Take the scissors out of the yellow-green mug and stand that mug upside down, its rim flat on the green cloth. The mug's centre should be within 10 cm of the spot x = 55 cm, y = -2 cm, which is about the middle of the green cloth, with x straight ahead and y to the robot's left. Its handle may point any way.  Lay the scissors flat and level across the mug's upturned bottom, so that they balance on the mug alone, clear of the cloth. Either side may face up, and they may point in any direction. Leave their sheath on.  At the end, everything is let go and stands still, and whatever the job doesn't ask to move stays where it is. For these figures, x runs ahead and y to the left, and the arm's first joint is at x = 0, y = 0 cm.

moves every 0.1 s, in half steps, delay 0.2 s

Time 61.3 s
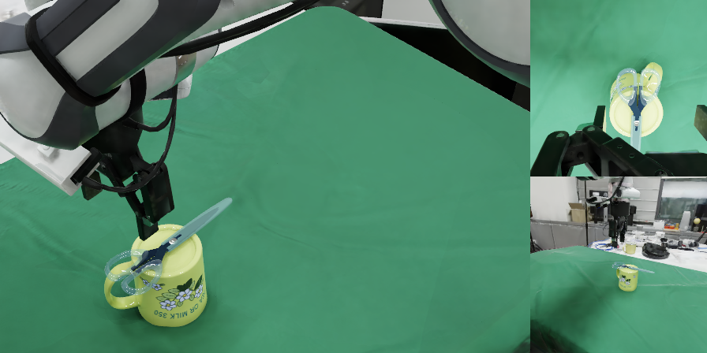C543 R461656401500600499426500567084e535532327

hold
hold
hold
hold
hold
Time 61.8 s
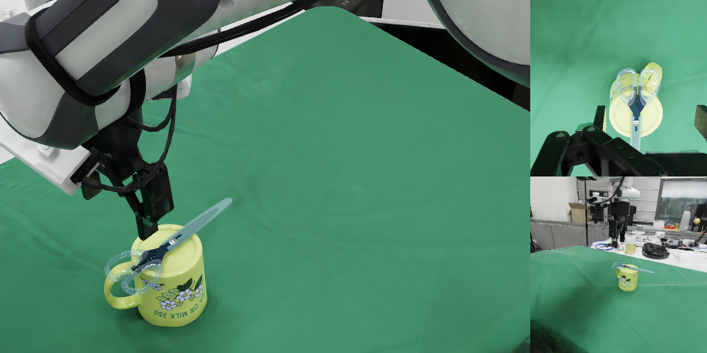C543 R461656401500600499426500567084e535532328

hold
hold
hold
hold
hold
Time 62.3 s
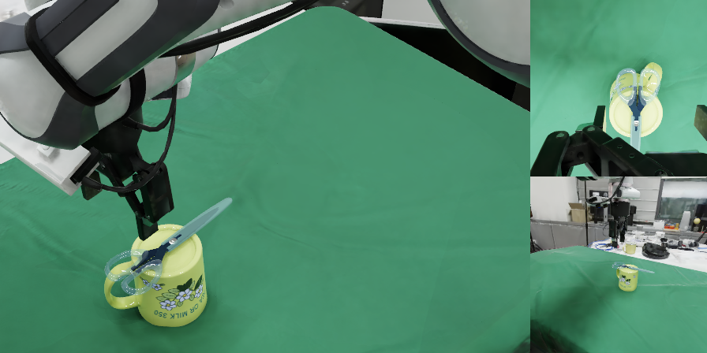C543 R461656401500600499426500567084e535532328

hold
